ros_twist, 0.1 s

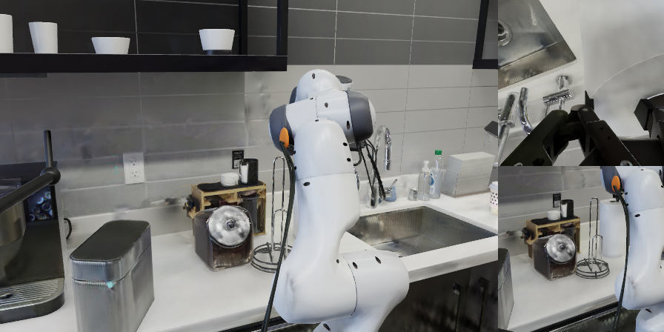R 691 -361 274, 45 -15 -88, 37 93 3, 41. Camera -591 382 617, 92 -32 -23, -33 -94 0

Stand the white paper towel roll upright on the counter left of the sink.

twist: {linear: {x: 0.000, y: 0.000, z: 0.000}, angular: {x: 0.00, y: 0.00, z: 0.00}}
gripper: {position: 0.001}
